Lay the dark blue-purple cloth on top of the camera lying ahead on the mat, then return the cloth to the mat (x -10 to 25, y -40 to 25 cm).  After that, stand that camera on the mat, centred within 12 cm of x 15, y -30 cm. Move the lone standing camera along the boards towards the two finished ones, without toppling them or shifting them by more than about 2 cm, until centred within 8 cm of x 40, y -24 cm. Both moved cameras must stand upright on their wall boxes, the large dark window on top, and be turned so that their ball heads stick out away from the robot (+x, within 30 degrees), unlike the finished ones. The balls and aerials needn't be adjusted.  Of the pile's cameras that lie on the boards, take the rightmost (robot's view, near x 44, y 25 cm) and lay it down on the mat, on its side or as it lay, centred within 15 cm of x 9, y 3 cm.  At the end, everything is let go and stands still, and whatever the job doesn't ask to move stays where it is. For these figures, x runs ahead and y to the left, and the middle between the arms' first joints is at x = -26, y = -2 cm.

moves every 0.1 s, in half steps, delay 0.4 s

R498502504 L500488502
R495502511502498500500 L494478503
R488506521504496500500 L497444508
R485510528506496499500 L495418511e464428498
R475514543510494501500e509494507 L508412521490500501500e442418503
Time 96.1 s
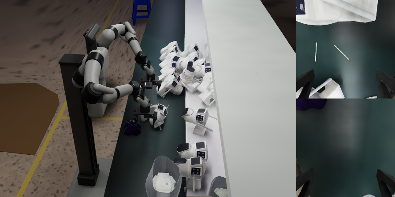C535 R495784586502600500599498489089e434697538 L504783673502600498401502515089e457696737

R471516550512492503500e511492509 L518420530480498502500
R474514555512492503500 L532444553466492506500
R482514552512494499500 L533466559455494509500
R470518558514492502500 L538482566451492512500
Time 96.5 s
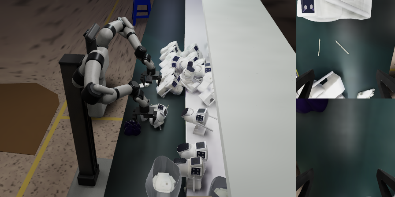C535 R492786590503600503600498491089e435698538 L505769673501600494402502517089e451688737

R459520563515492504500e515506508 L537490560449492512500
R461518563514492502500e519502510 L529492547457494511500
R472514555512492501500 L520494538465496510500
R480514551512492501500 L510496521475498507500
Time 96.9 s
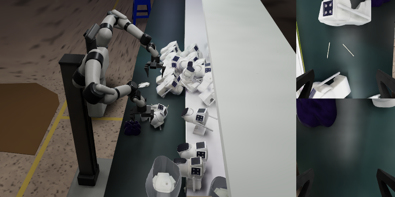C535 R489789598503599510600498495089e437698539 L513759683497594465401503515089e441680739

R470518556514492502500 L508498515485498506500
R464520558514492502500 L498500502492500505500
R464520558514492502500e524512513
R466516558514490502500e528508515 L496500496
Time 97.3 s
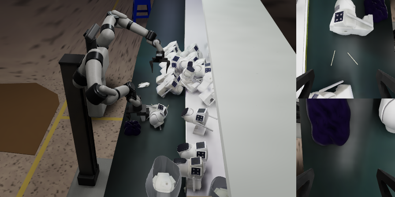C535 R483792609502598519600498501089e439701540 L519757692495582442401502511089e440681740

R475514549510492501500 L496500496
R483510542510494499500 L495500494
R478512539508496503500 L496502496
R483510526506496501500
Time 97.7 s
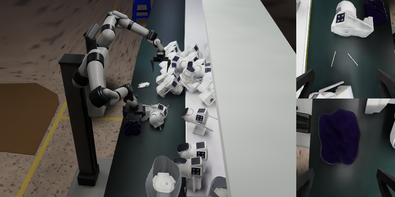C535 R475797620498596528600500506089e442705541 L520757692494580440401500511089e441682740

R490506519e517494510
R493504509e513488509
R499498506
R499498506
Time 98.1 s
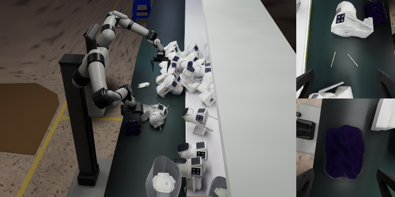C535 R473798626498594533600499509089e445707543 L519757692493580440401500511089e441682740

R497498506
R497498506
R496500504
hold
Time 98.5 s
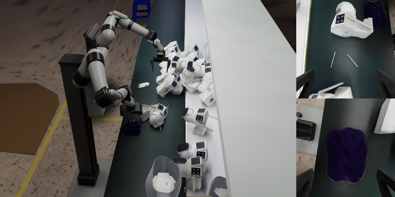C535 R472799627498594533600499510089e447707544 L519757692493580440401500511089e441682740

hold
hold
hold
R500506500
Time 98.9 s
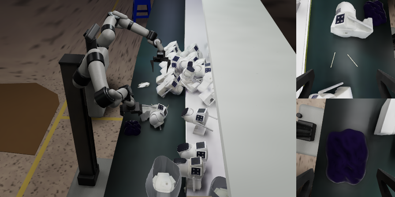C535 R472799627498594534600499510089e447708544 L519757692493579440401500511089e441682740

R500514498
R499534494
R499548494
R495560492
R499560494e511528511
R501548494e511522509
R504536496
R502530500
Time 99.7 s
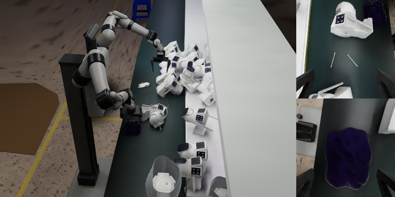C535 R472807627496594534600501508089e448711545 L519757692493579440401500511089e441682740

R506528495
R506522497
R508520497
R508518499
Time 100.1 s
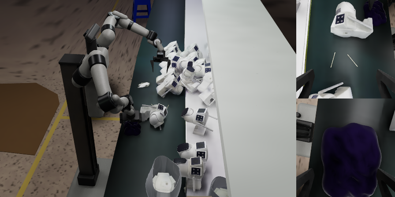C535 R471816626496594534600501508089e450716546 L519757692493579440401500511089e441682740

R506514497
R504516498500498498491
R504516496498500498491
R502512496498498498478
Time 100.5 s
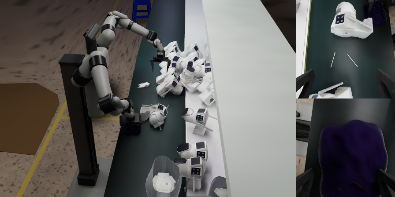C535 R471819626496594534600501508089e450718547 L519757692493579440401500511089e441682740

R502508496498498498480
R503508492498498498474
R497506490496498498485
R497504490496498498475
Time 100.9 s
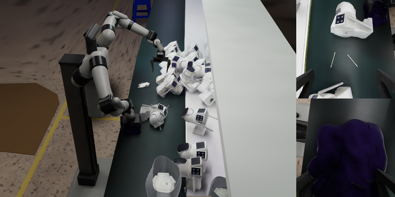C535 R471820627496594535600501508075e450719547 L519757692493579440401500511089e441682740

R493504493498498500484
R493504493498498500479
R493502495498498500481
R493502495498498500478
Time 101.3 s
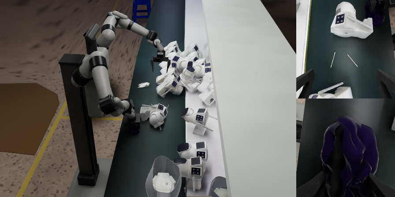C535 R473820627498594535600499508047e450720547 L519757692493579440401500511089e441682740

R495502494498498500478
R495502494498500500478
R495502494
R495502494
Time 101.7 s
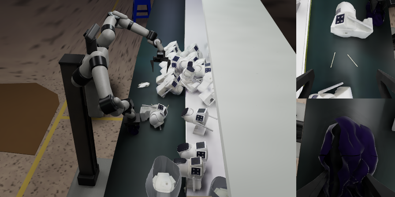C535 R473820627498594535600499508045e450720547 L519757692493579440401500511089e441682740

R495502494
R495504494
R495504494
R495504494
R495504494
R495502494
R495504494
R495504494
R495504494
R495504494
R495504494
R495502494
R495494494498496500490
R495484494498494500490
R499458494498488498490
R506436497500482496490
R516406500501476494490
R516392498501472494490
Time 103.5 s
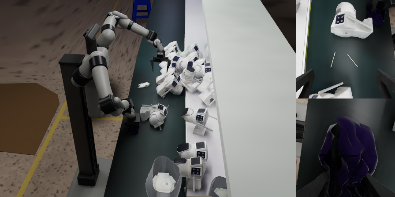C535 R472819627497594535600500510043e450717547 L519757692493579440401500511089e441682740

R518382498501470492490
R518382498501470492490
R533398504501466490490
R548416511503462490490
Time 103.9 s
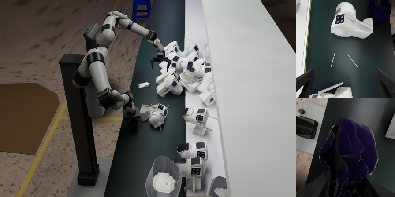C535 R472806627492593535598500522042e449707546 L519757692493579440401500511089e441682740

R573448522503456490490
R591478524501454490490e560502533
R603496537501450490490e581524543
R602500547503444490490
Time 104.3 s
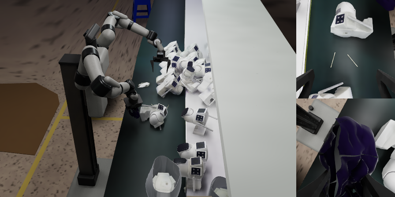C535 R476782629486592536588496547042e447692546 L519757692493579440401500511089e441682740

R608504550503444490490
R600510547501446494490
R573522536502460496490
R545536523502472496490
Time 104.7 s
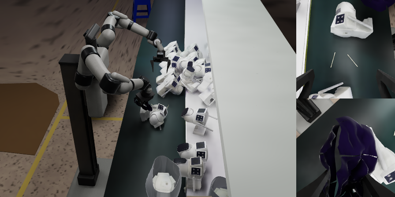C535 R496779635480593532567489573042e458694553 L519757692493579440401500511089e441682740

R512550503498484498490
R503552490496496498490
R499536490
R501526490
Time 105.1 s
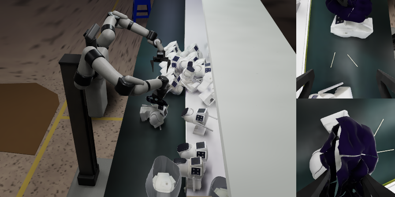C535 R512782643474592528543485589042e470704563 L519757692493579440401500511089e441682740

R501516492
R502506496
R504502496
R504502498
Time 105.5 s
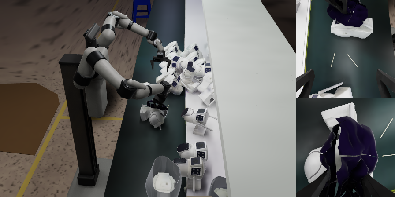C535 R512790641473593527542486590042e472709565 L519757692493579440401500511089e441682740

R504502496
R504502496
hold
hold
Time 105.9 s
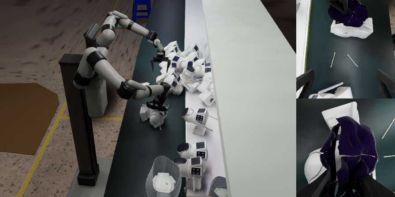C535 R512790641473593527542486590042e472710565 L519757692493579440401500511089e441682740

hold
hold
hold
R500500500500498500540
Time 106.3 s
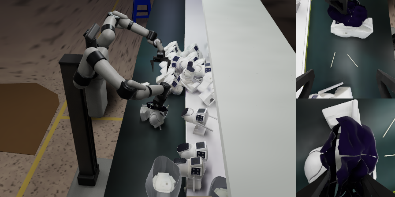C535 R513791641474593526542486590042e472710565 L519757692493579440401500511089e441682740

R500500500500498500540
R500500500500500500540
R502500500500500500519
R500500500500500500506
hold
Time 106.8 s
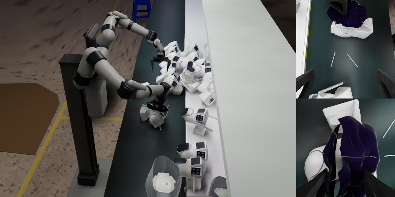C535 R513791641474593526541486590070e472710565 L519757692493579440401500511089e441682740

hold
hold
R502492500502504498500
R502484500504506498500
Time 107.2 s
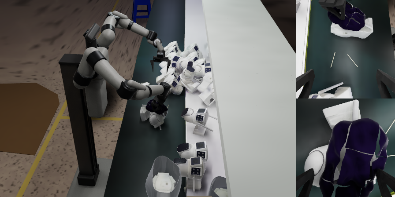C535 R513791641474593526541486590089e472710565 L519757692493579440401500511089e441682740

R500466502508510497500
R500454502510516497500
R498458502510514499500
R496468502508510501500
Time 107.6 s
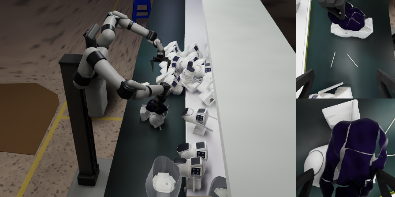C535 R513790641476593527542485590089e471709564 L519757692493579440401500511089e441682740

R494484505506508501500
R495490507504504504500
R493494507
R495494507
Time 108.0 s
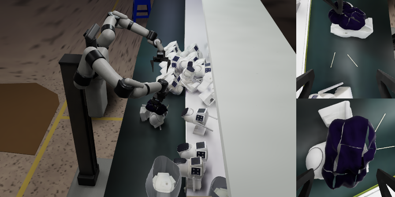C535 R514783640481593532547480586089e469705561 L519757692493579440401500511089e441682740

R495494507
R495494507
R496496504
R496498502
hold
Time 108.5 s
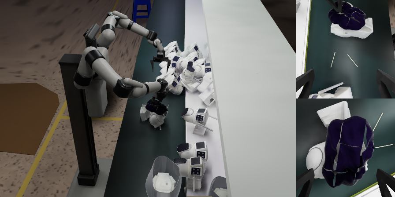C535 R513783641482593533548479585089e468705560 L519757692493579440401500511089e441682740

hold
R498506504
R495512511
R490528519
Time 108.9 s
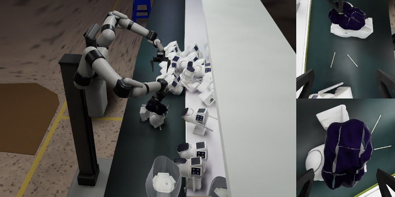C535 R513782641481592534549479585089e468705561 L519757692493579440401500511089e441682740

R487540526
R492532519
R503530506
R508532499497502494500
R506530499
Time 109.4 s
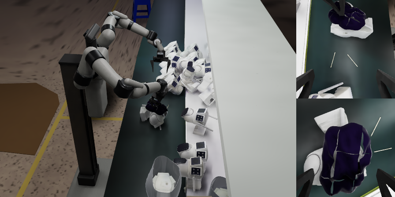C535 R510786645478591535550479584089e469706561 L519757692493579440401500511089e441682740

R504526500498498496495
R510522499499498494495
R508520497
R506510499498498496483
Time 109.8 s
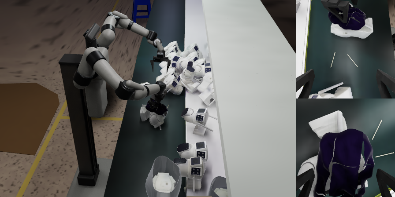C535 R510790646479591535550480584089e470709563 L519757692493579440401500511089e441682740

R506504501498498496483
R508502503498498496475
R510502499498500496483
R508502499498500496475
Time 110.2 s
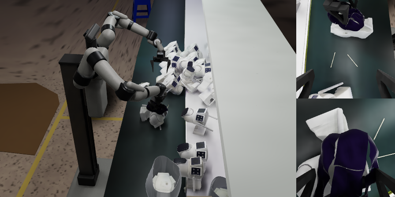C535 R510793646479591535550479584075e470711564 L519757692493579440401500511089e441682740

R509502495498500496483
R510500497498500498476
R508502497498500498476
R506504497496500498473
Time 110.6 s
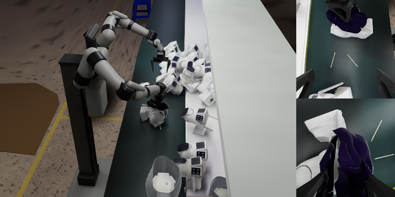C535 R510792648479591535549478584048e471711564 L519757692493579440401500511089e441682740

R506504495498500498473
R508504495498500496473
R508504495
R506504495
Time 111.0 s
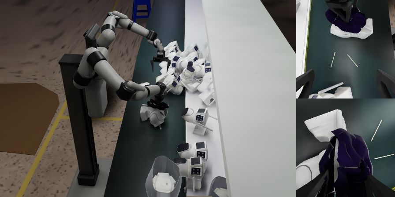C535 R511792648479591535549479584048e471711564 L519757692493579440401500511089e441682740

R506504495
R506504495
R506502495
R506502495
R504502498
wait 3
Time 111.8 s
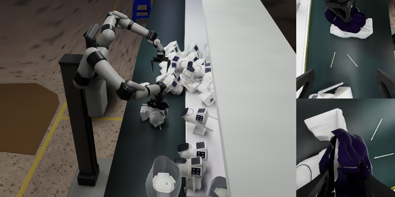C535 R511792648480592534549479585047e471711565 L519757692493579440401500511089e441682740

hold
hold
R500492500
R500482500
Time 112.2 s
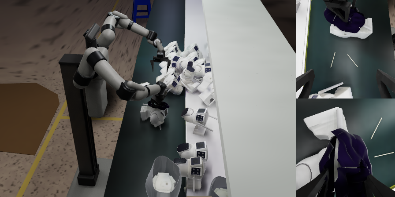C535 R512791648481592534549479585047e471711564 L519757692493579440401500511089e441682740

R496456502
R492436503
R486420502502502504490
R486416498505506506490
R473448471503512506480
R466482447501522506480
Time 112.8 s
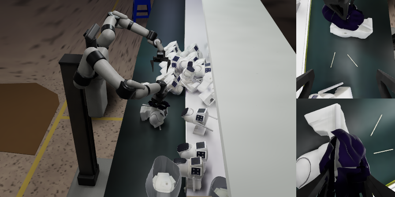C535 R513787646482593532549480585045e470707563 L519757692493579440401500511089e441682740

R459500438501526508480
R457502440503524508490
R459494444505524506490
R459496444505526506490
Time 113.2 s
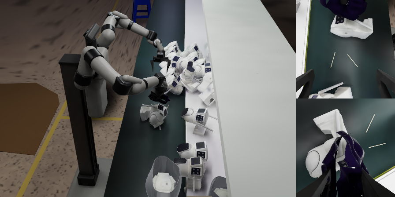C535 R511776640486593533556480580041e464699558 L519757692493579440401500511089e441682740

R468496467505518506490
R470496467503518506490
R463498460505522506490
R458500446505526508490
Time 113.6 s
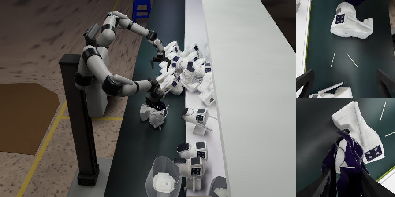C535 R505778626491593534570482569041e454694550 L519757692493579440401500511089e441682740

R472498463503518508490
R473500471505516506490
R464508466505520506490
R461512454505524506490
